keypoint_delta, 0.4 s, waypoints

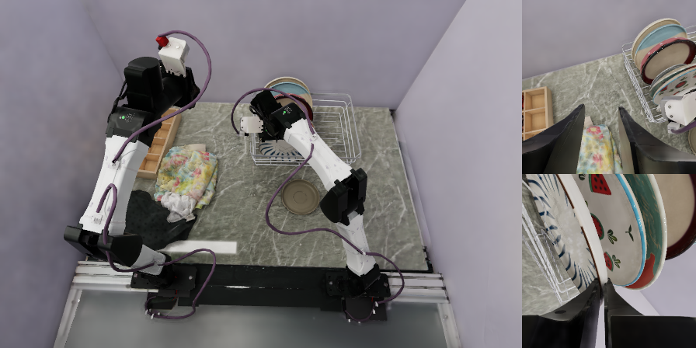R 91 774 583, 4 83 55, -5 -55 84, 7. L -179 562 561, 32 31 90, 94 -1 -33, 36. Camera 985, 1 88 47, 100 -2 0

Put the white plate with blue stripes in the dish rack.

R504507500503502492502512482 L500500500504499500496499503
